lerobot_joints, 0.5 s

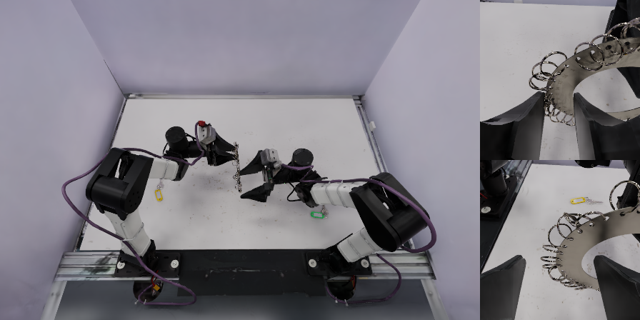R joints 30 91 30 57 -65 -4, 217 0 164, -10 100 -3, 100 10 2, 70. L joints -18 108 46 64 67 -2, 337 30 160, 9 -100 0, -100 -9 1, 27. Camera -112 9 851, 52 0 -86, -1 -100 0
{"right_j1.pos": 30.2, "right_j2.pos": 90.9, "right_j3.pos": 30.3, "right_j4.pos": 56.8, "right_j5.pos": -65.3, "right_j6.pos": -4.3, "right_grip.pos": 82, "left_j1.pos": -18.2, "left_j2.pos": 107.5, "left_j3.pos": 45.6, "left_j4.pos": 63.5, "left_j5.pos": 66.9, "left_j6.pos": -2.3, "left_grip.pos": 32}

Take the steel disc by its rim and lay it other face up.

{"right_j1.pos": 33.3, "right_j2.pos": 94.0, "right_j3.pos": 32.4, "right_j4.pos": 55.7, "right_j5.pos": -60.0, "right_j6.pos": -4.2, "right_grip.pos": 83, "left_j1.pos": -18.2, "left_j2.pos": 107.5, "left_j3.pos": 45.6, "left_j4.pos": 63.5, "left_j5.pos": 66.9, "left_j6.pos": -2.3, "left_grip.pos": 0}
